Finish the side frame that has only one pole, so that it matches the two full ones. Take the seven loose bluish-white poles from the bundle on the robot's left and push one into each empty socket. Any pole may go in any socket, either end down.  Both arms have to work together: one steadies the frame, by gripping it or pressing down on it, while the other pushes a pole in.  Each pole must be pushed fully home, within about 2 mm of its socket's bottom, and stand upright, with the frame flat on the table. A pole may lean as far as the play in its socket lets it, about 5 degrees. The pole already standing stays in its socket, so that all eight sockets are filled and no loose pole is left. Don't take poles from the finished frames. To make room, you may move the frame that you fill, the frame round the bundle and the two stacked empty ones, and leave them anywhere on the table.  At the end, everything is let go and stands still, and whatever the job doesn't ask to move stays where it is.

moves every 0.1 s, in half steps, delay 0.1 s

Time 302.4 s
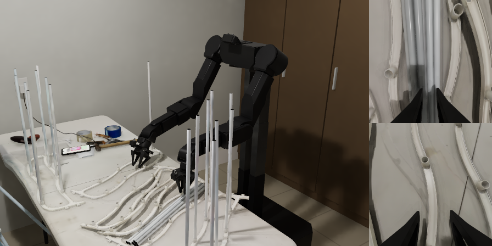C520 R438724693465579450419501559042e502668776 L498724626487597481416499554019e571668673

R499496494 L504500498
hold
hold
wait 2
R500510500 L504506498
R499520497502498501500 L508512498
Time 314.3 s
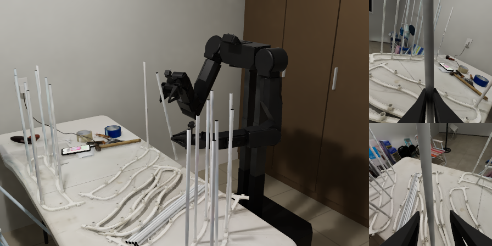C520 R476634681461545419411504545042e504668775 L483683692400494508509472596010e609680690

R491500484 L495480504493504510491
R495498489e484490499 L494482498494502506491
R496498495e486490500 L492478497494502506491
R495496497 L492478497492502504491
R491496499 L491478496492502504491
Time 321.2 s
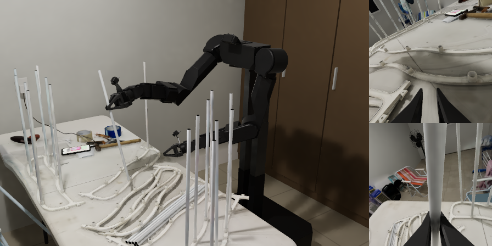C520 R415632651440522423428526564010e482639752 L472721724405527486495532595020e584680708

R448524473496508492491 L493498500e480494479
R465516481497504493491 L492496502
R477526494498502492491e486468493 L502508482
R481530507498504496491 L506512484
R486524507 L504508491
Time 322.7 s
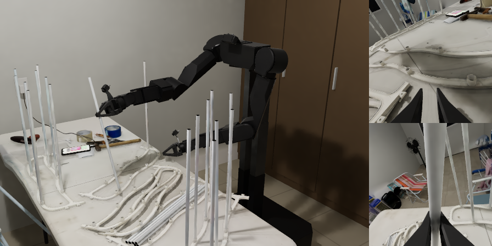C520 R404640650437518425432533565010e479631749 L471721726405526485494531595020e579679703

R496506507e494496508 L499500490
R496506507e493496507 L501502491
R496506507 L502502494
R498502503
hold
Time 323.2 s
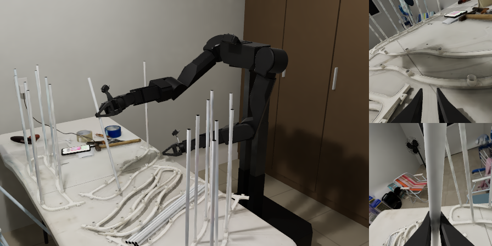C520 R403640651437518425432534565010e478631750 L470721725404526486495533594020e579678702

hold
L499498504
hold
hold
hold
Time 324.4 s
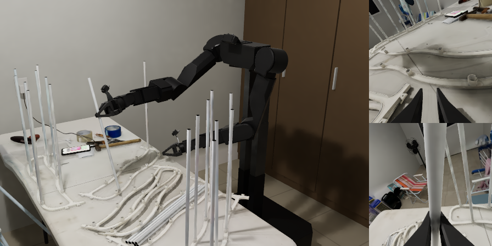C520 R403641651437518425432534565010e478631751 L470721725405526485495533594020e579678702

R496514509
R498512506498500499491
R497510508
R496510509
R496508507
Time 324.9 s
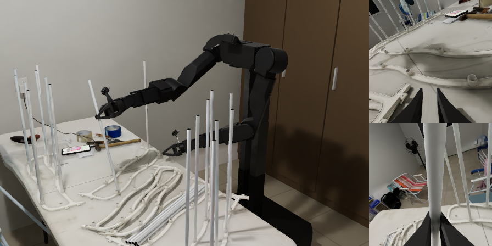C520 R402644654436517425432534565010e478633752 L470721725405526485495533594020e579678702

R497504505
R498502503
R498502503
hold
hold
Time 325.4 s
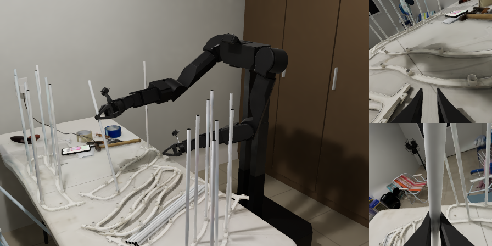C520 R402644654436517425432534565010e478633753 L470721725405526485495533594020e579678702

hold
L494502501504504493500
L486504503509510487500
L474494499513516485500
L466490494515516481500
L464486493516516480500
L465488495516518480500e458476455
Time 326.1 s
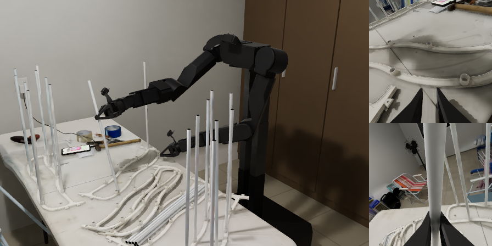C520 R402644655436517425432534565010e478634753 L467724728410544501511521597020e574676696

L463490490516516480500e454472454
L465494488512518479500
L470504494512516479500
L479520496511512481500
R499504502499500502491 L486530493507506490500
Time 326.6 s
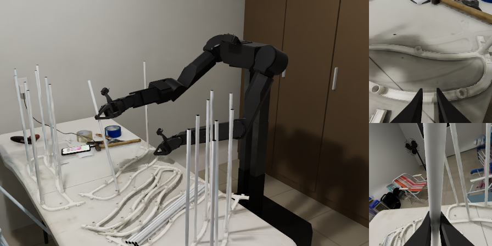C520 R402644655436517425432534565010e478634753 L459723728422559523530502595020e564670687

R499508504 L491534499
R498518511 L503534509
R495520511 L509528511502500494500
R495518511 L512520508500500493500
R494518508 L513520509500500493500
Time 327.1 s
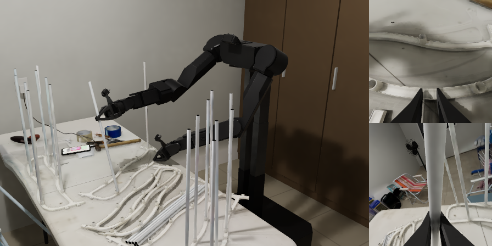C520 R402646656436516425432534565010e478635754 L459729725424561524531501595020e561668686

R491520513 L512520508e496496499
R486520517 L511518505e494496498
R508514496509504504491 L514520507
R532506471517504511491 L511516505
R542498459514498512491e507496483 L509516504
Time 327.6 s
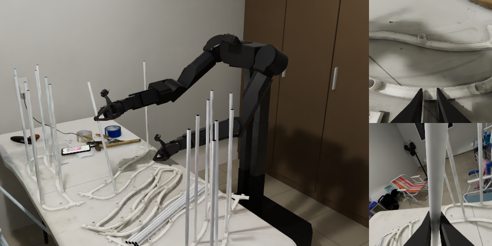C520 R400647658433516427433531568010e478635755 L459729726425561524531500595020e559667686

R558500442515494510491e511492473 L511516502
R558500442517496514491 L511516502
R563500434519496515491 L511516502
R561506437518496512491 L511514502
R556510446515496510491 L512514501
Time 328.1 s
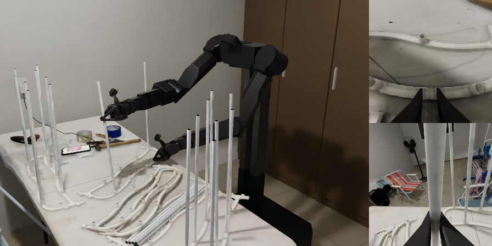C520 R410644647431516429431516570010e481634749 L459729726425561524531500595020e559667686

R548512453512498508491 L512514501e497496493
R542514459511498505491 L512514501e496496492
R532516466511496502491 L513516499
R529518471509496501491 L514516497
R526518476509498504491 L514514497
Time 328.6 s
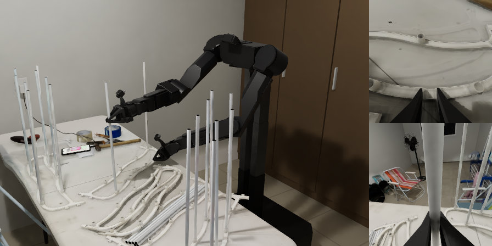C520 R417643641430516430430507571010e483632743 L459729726425561524531500595020e558666685

R529520474509498504491 L514514497
R526520476509498504491e505484482 L514514497
R524520478509498501491e502482482 L514514497
R519518482509496501491 L514514497
R510518492 L515514496
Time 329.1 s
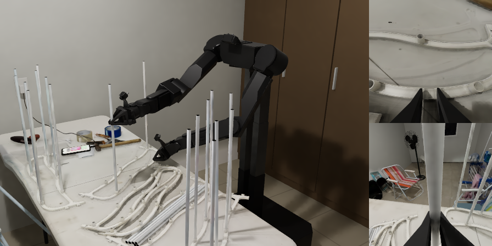C520 R420644637430517430430502571010e484630741 L459729726425561525531500595020e558666685

R506520499 L515514496e499496490
R506520499 L515514496e499496490
R506520499 L515514496
R507520497 L513514494
R507520497 L514514497
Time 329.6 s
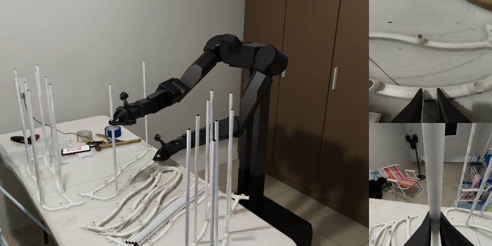C520 R420644637430517430429502571010e484630741 L459729726425561525531499595020e557665685

R503520499 L513514494
R503518499 L515514496
R502518501505502496491 L512514496
R502518501505502496491 L512514496
R503518499 L513514494
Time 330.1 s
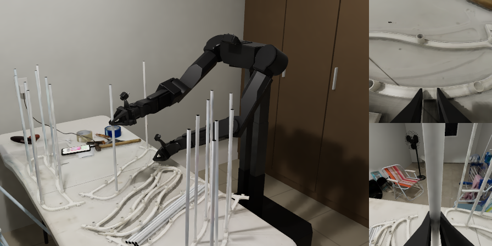C520 R421644637430517430429501571010e484630740 L459729726425561525531499595020e557665685

R502518501 L513514494
R502518501 L513514494
R502518501 L513514494
R502518501 L512514496
R503518502 L512514496
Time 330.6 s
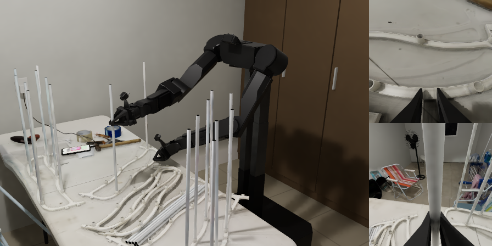C520 R421644636430517430430501571010e484629740 L459729726425561525531499595020e557665685

R502518504 L513514494
R502518504504500498533 L512512496499500497508
R502516504504500498533 L511510498499500497508
R506510509501500498526 L503498502500500500506
R508474506496500502507 L493486503502498504500
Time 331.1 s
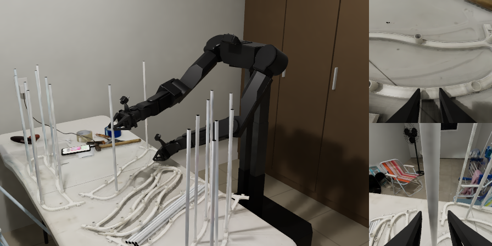C520 R421651638431523432430500571038e485631741 L459729727425561525532499595027e558665684

R523446513493498507500 L494462501
R530444530494498508500 L496438502
R535450538494496508500 L504428479505492503500
R538450533493494507500e483526554 L505418460506484502500
R532444521492494509500e483510539 L499422466507486504500
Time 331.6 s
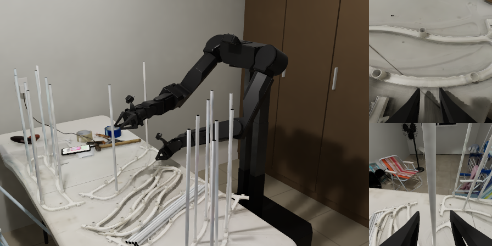C520 R428651644431525432430501572042e485639749 L463726723429567521528500596027e562667681

R529448517494492508500 L498434460509484504500
R529460522497494505500 L500444450510478499500
R530466527498494503500 L505450438510476499500
R529466529498492503500 L507452432508476498500
R527460528497492505500 L507452432508476498500
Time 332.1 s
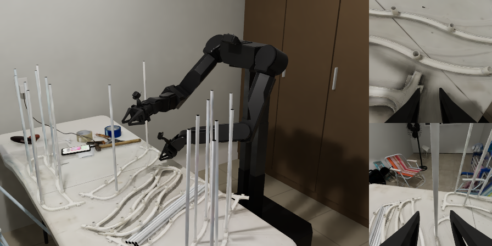C520 R436649650434527430427502569042e483644757 L469721709432573511510495599027e570668674

R527460528496494507500 L503448437509476501500
R530462527498494506500 L505448436507476500500
R532466528499494504500 L507452435508476498500
R529462529497494505500 L506452434507476500500
R529464529497494505500 L505452431506476499500
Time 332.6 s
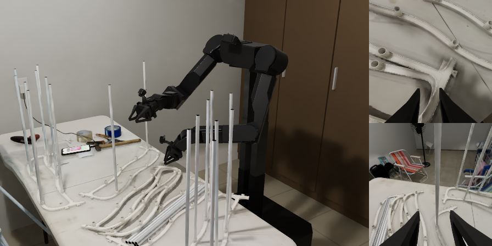C520 R443648656438530428424502565042e482647765 L476719692439580500489491599027e577669669

R530466530497494505500 L507454432506476499500
R529464529497492505500 L504452433506476499500
R530464530497492505500 L505456431506476499500
R529464532497494505500 L505458428506476499500
R530468530497494505500 L503456427504476501500
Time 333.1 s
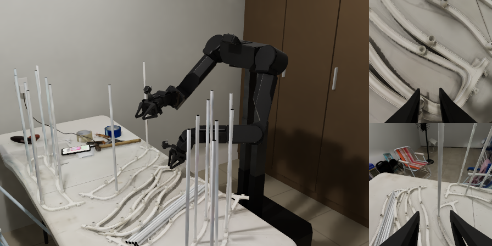C520 R449647662442533425422502562042e482649771 L482717678449585492470490595027e581668665

R532468528498494503500 L502458425504476501500
R529468532499494504500 L498458424504476501500
R530464530497494505500e503510528 L495458422502476501500
R529466532497494505500e505510528 L494458419503476499500
R529470532496494502500 L501466416502474497500
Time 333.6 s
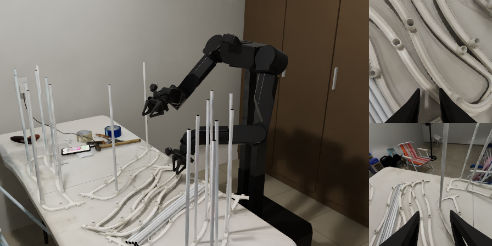C520 R457647669447537424419502558042e482652778 L490717661461591487449490586027e584666661

R521464533497496505500 L502468415499474497500
R523462534497496505500 L502468415502474497500
R528464533497494505500 L501468416502474497500
R528466533495494504500 L500466413501474498500e485482483
R527468532497496505500 L501468416502474497500e483482482
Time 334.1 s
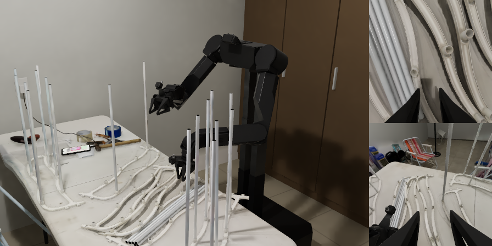C520 R464646676451540422416503554042e483654784 L496717644475595483432495573027e583663656

R528470533498494503500 L503472413501474496500
R529470532498494503500 L499470415499476497500
R535472538498494503500 L505476414498476499500
R541472539498492503500 L509486422499478497500
R530470530497494505500 L501488448500484500500
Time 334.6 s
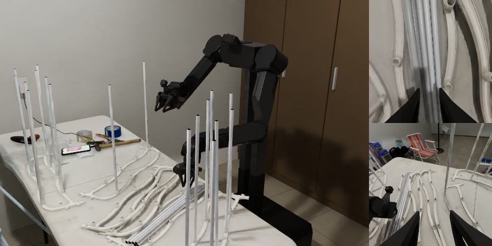C520 R471646683455543422414504551042e484655790 L503718627488598482419501559027e581659653

R526470529495494504500 L492494468498490506500
R528472531498494503500 L485498483499496509500
R528474533499494502500 L488502489500498507500
R524472526496496502500e506504516 L485498497500498507500
R522472522495496504500e507506514 L481494504502498508500
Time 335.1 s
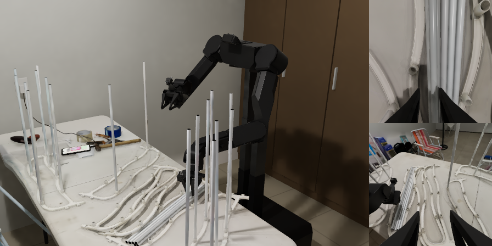C520 R477645689459546421412504548042e484655795 L506723621491598481416503555027e581658652

R515474520495498504500 L480494508502498508500
R510468517494498506500 L480494508502498508500
R505468518494498506500 L480494508502500508500
R503472517496500507500 L478490507502500508500
R503474517497500505500 L478488507500498507500
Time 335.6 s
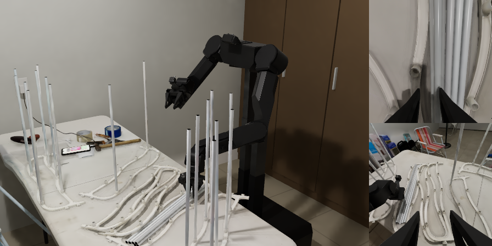C520 R482645693462547420411505545042e486657797 L507725621491598481416503554027e581659652

R507474514495498504500 L476488508500498507500
R506474513495498504500 L474488509502498508500
R502476511495500504500 L473486511502500508500
R500476507495500504500 L472484513502500508500
R498476506494500506500 L471484512502500508500
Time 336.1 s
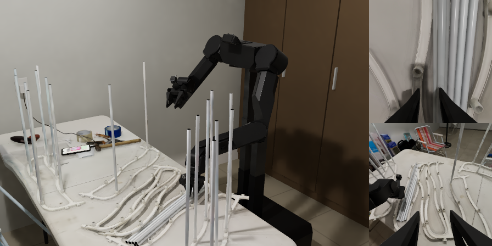C520 R484645694463547420411505545042e486657798 L508726620491598480416503554027e582659652

R498476506494500506500 L471482512502500508500
R498478506497500505500 L471482512502500508500
R497482505 L471482512502500508500
R493484503 L477486509501500506500
R494488501 L485488504
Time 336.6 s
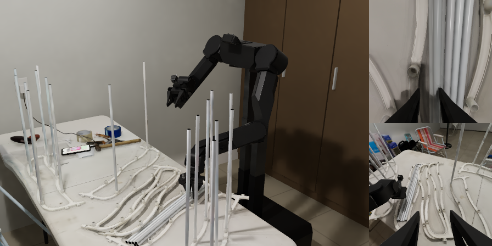C520 R484643695463546420410504544042e486656799 L507726622490598481416502554027e581659653

R497492501 L489490498
R498494499 L492492497
R498496499 L492492497
L495494497
L496496499
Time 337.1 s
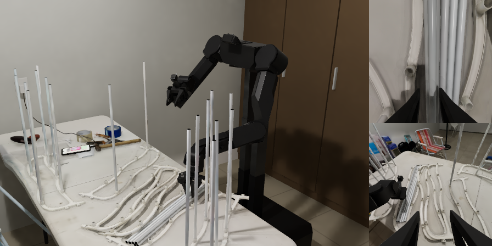C520 R484642695462545419410504544042e486656799 L506725622489598481416501554027e581659653

hold
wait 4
L501506503
L498512506
L502518508
L506524509
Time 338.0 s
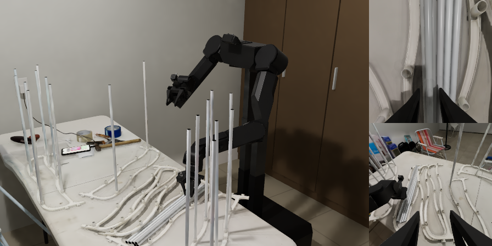C520 R484642695462545419410504544042e486656799 L504725622487597480416500554027e580659653

L513522502
L519524501
L519526503
L520530506
L519530508
